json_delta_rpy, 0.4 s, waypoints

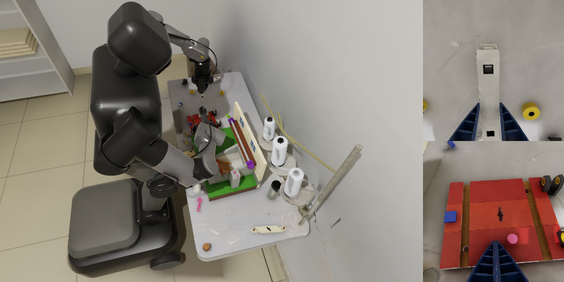R 268 186 24, 1 73 -68, 100 0 1, 0. L 321 434 63, 0 2 -100, -98 21 1, 21. Camera 115 -677 1085, 14 58 -80, 97 -23 0

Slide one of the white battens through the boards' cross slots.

{"right": {"position": {"x": -1.5, "y": -6.6, "z": -8.0}, "rotation": {"roll": -1.3, "pitch": 0.3, "yaw": 0.1}}, "left": {"position": {"x": -1.4, "y": -52.0, "z": -25.6}, "rotation": {"roll": -0.3, "pitch": -0.3, "yaw": 14.4}, "grip": 0.00}}
